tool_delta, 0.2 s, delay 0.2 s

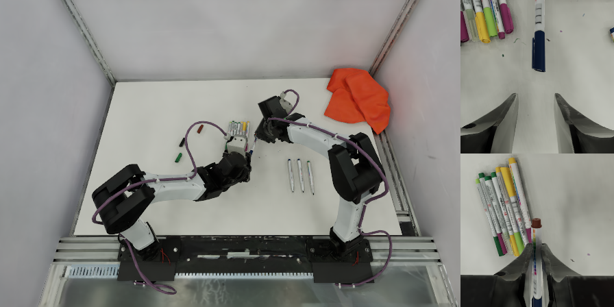R 78 872 569, -17 79 58, 85 42 -32, 9. L 19 877 438, 39 55 74, 92 -20 -34, 34. Camera 949, -3 87 49, 100 3 0

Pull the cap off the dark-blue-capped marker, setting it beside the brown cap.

R500502501499500500491 L522504528500500500501
